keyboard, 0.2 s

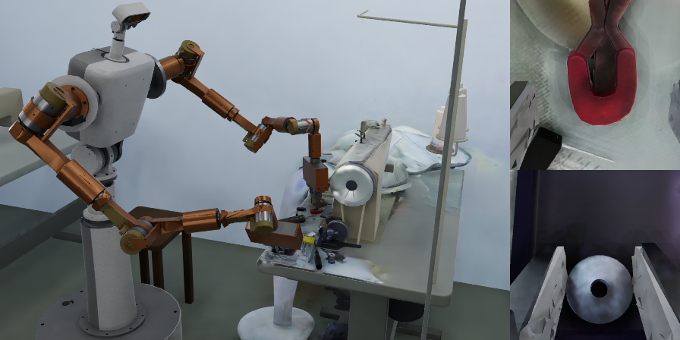R 80 854 1615, 21 81 55, 94 -1 -34, 20. L 215 818 1903, 5 100 -4, 21 -5 -98, 42. Camera 858, 0 34 94, 100 0 0

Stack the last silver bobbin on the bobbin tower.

R> r17 x6 L> x1
